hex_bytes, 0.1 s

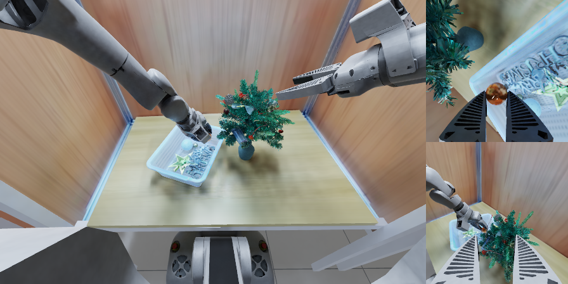R 199 215 414, -54 57 62, 69 -12 71, 75. L -39 536 580, 26 83 48, -73 50 -46, 43. Base. Head 0 45. Camera 679, -1 71 71, 100 1 0

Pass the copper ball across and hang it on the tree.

83C7ED81781180C8155F57E880176C7DA84173AB3D800800800800800
